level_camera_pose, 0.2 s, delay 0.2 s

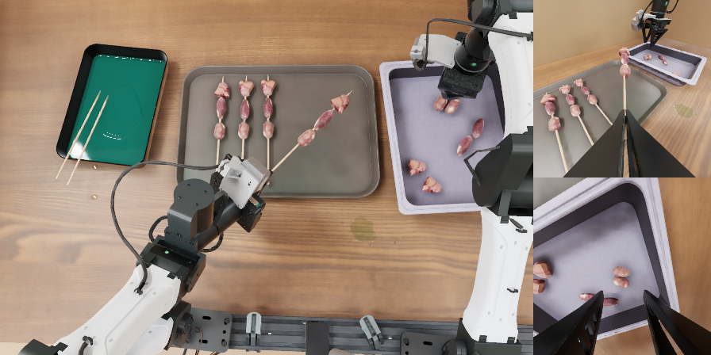R 324 788 434, 1 100 5, 35 -5 94, 52. L -32 760 241, 64 39 66, 72 -3 -69, 2. Camera 880, -4 95 30, 100 4 0
R581697358501600505535495594052 L492690310564539566572497431002

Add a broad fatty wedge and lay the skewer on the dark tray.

R582699358500600503536497593052 L496692318521544587598495479000
